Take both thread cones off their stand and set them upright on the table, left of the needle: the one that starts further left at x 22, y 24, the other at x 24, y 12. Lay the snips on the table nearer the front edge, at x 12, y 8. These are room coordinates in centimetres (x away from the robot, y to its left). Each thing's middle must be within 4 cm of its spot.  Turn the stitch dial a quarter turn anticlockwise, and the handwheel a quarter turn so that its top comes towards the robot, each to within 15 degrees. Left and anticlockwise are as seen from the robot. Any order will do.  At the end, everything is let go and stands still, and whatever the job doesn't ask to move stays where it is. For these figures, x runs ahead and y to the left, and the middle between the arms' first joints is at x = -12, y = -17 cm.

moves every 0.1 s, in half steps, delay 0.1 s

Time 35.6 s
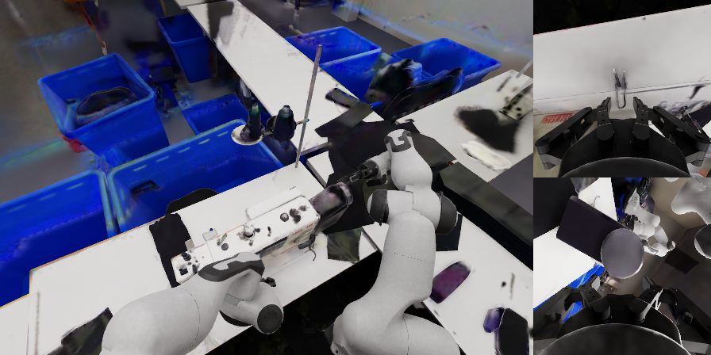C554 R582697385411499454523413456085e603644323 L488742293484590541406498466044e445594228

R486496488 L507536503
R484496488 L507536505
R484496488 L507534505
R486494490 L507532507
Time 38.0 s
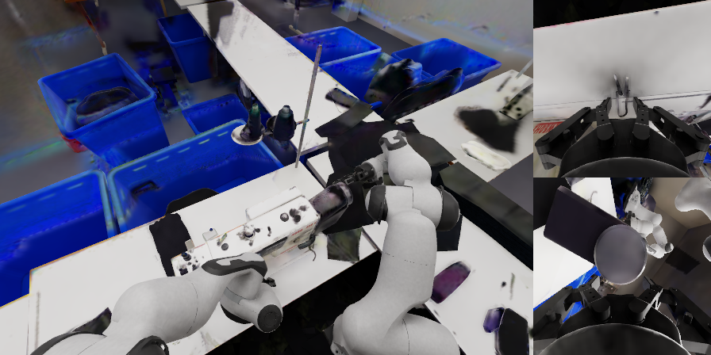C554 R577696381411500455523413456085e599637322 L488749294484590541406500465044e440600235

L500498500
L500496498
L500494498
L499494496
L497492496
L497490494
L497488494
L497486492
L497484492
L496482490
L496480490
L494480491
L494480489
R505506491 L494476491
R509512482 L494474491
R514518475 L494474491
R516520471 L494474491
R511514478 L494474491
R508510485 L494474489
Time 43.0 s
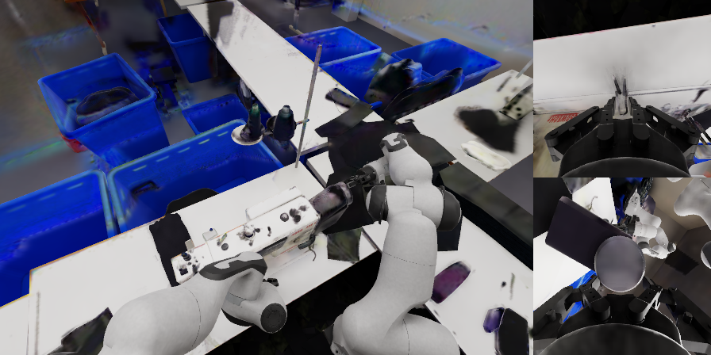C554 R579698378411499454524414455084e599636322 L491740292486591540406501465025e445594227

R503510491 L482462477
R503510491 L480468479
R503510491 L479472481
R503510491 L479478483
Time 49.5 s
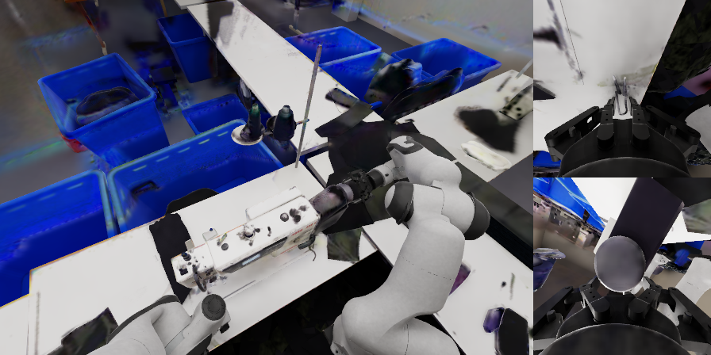C554 R583695369411501454541547422084e606627315 L433747244464590475555499417025e445586210

hold
R500500500500500500514 L500500500500500500523
L500500500500500500523
R500498500 L500498500500500500523
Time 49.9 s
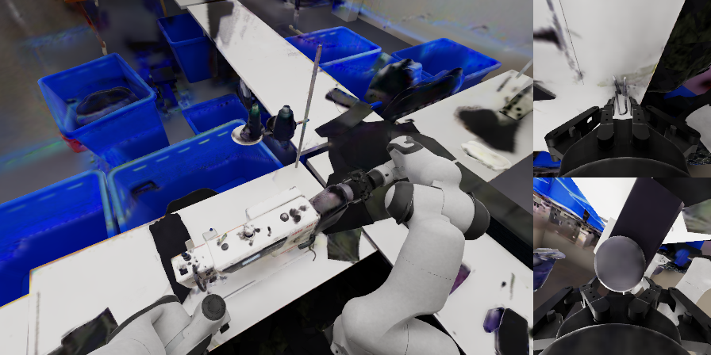C554 R583695369411501454541547422084e606627315 L433747244464590475555499416029e445586210

R502496500 L500498500500500500515
R512476496504498499500 L499468506
R523454494506498499500 L502440512
R527428506526494496500 L496390525507498503537
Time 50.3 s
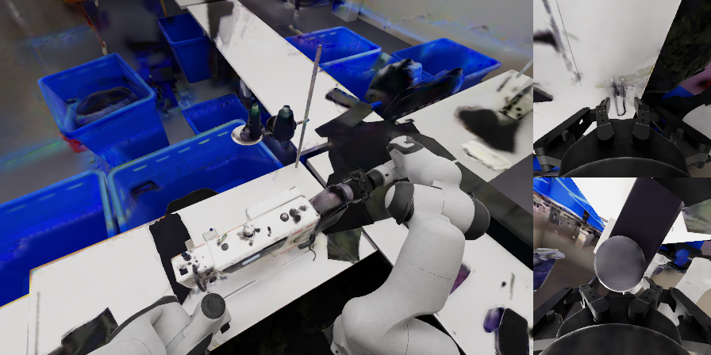C554 R583695369411501454542547422085e606626315 L435747243467590472556495417047e448586209

R527404518543488493500 L483344535516500510537
R517386532557484489500 L477306534526498512536e712510224
R507382541564480485500 L481282533538496510524e680538187
R489384546568480485500 L487274533545494505512
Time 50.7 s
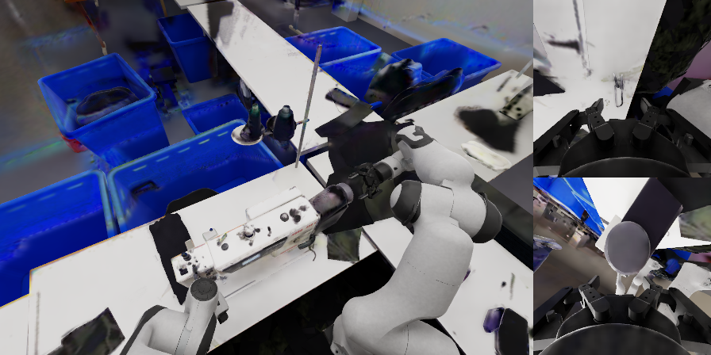C554 R588685370414514452546559434085e606620311 L437731248474592469560490421078e465584192

R479392546569478487500 L494282525546490499500
R459400545567478487500 L501296518545488493500
R444404544567478487500 L507306519543486489500
R422406543567478487500 L518312534540484485500
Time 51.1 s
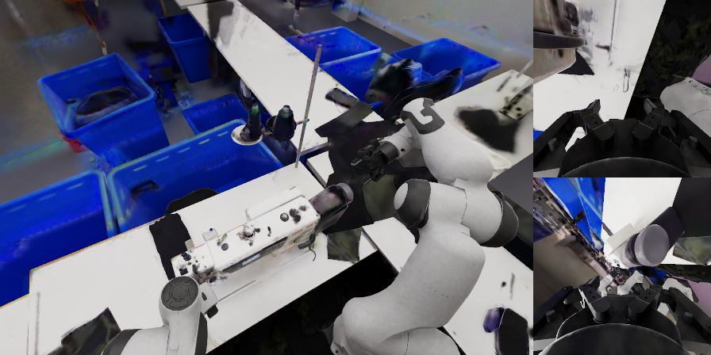C554 R586670377420538454557573461085e600609305 L436700253477596485564503424085e480591157

R405406540567478487500 L525316544540484483500
R392404536565478487500 L537326567541482481500
R385404529565478487500 L544334582541482479500
R385404525563480488500 L551352603541480477500
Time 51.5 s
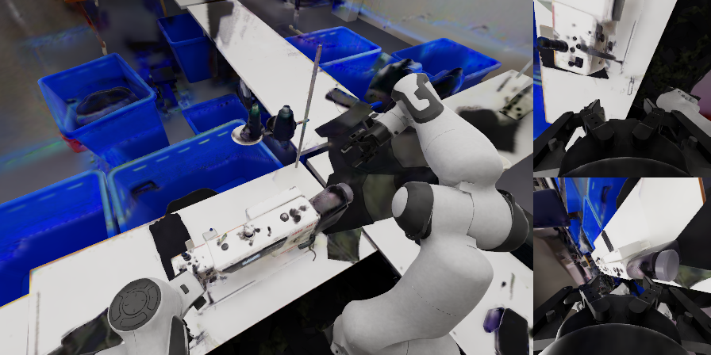C554 R571656386429561465566575497085e591599296 L440670262487599505572512431085e482598145

R388404522563480488500 L557366616539476477500
R390406522563480490500 L562388634537476476500
R392406522563480490500 L565404650537476476500
R394412523563480490500 L566416666537476476500
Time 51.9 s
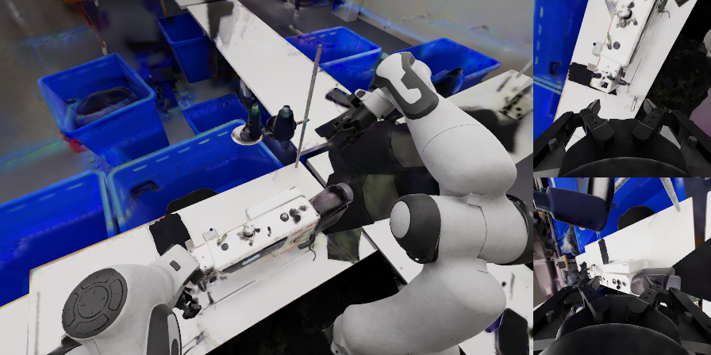C554 R557644391437574479570567524085e584592287 L447653276496598521578516440085e481597147

R399416525563480490500 L568420671535476476500
R405424528563480490500 L567424675535476476500
R411430529561480488500 L567422675535476476500
R420438531561480488500 L563426678535476476500
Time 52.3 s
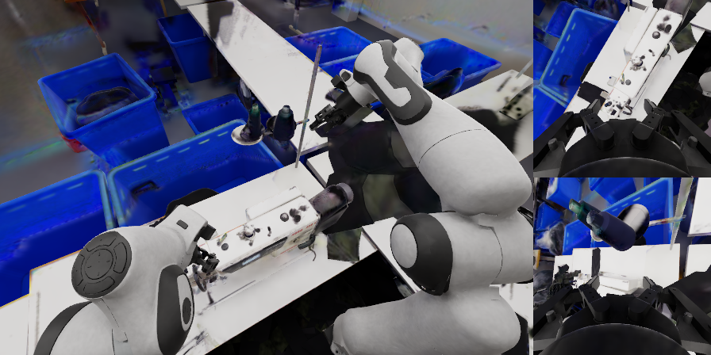C554 R541631399444583504571545554085e578587277 L457641303504592540587516453085e476589160

R425446535561480488500 L560430679535476478500
R431454538561480490500 L554436684535478478500
R437460539559480490500 L553440686535478478500
R447466533553482491500 L551446688533480476500
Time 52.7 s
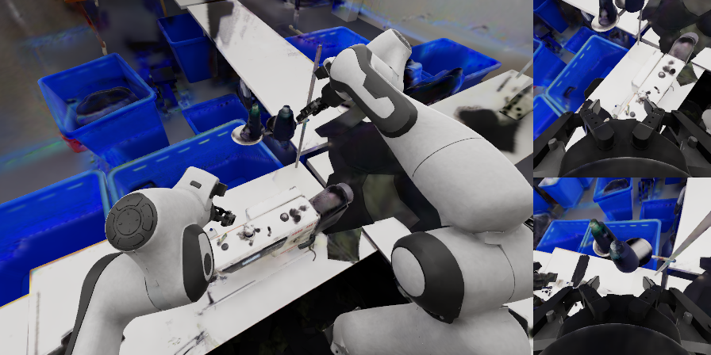C554 R531625406449582525568521570085e575585271 L464635325507584553592515463085e472585174

R454470528545484493500 L549450691533482476500
R470478513528490495500 L546454693531482479500
R484484501514494498500 L544456695531482481500
R493486493 L546454697533484478500
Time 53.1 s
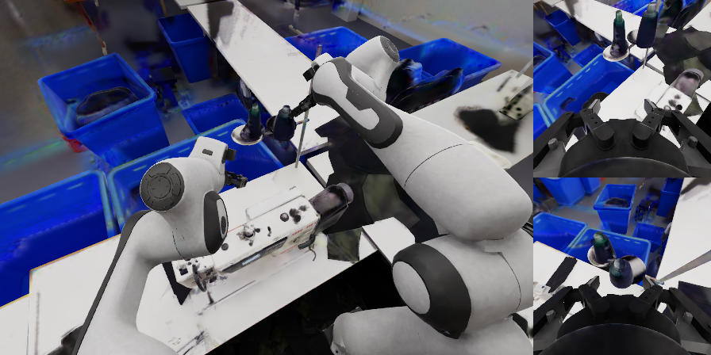C554 R525622411451578540564500577085e573584268 L470631351509575565596511474085e464583194

R497488492 L551452698535486476500
R495488493 L552452692535488476500
R495488493 L555452686533488476500
R495490493 L555456653527492481500
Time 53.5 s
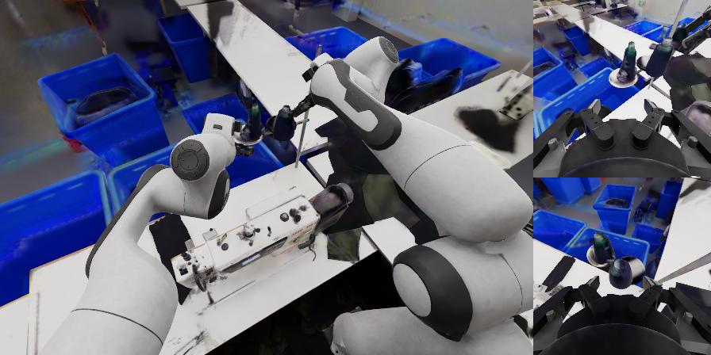C554 R525621411452577541563498578085e573584267 L473628378508565576599506484085e451588217

R495492493 L554456623524494484500
R495494495 L545452576519498491500
R495498495497500505500 L533446541515498495500
R495498497 L525442516514498498500
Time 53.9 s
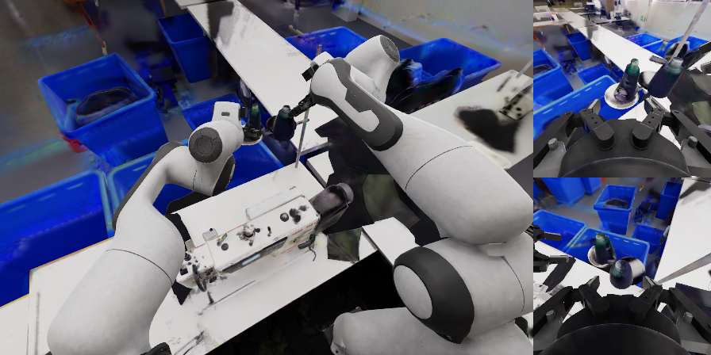C554 R525620410451577541563498578085e573584267 L477630395510559580599500487085e447597233

R496498499 L521444503512498498500
L522448496512498498500
L522454496510498498500
L519462495508500501500
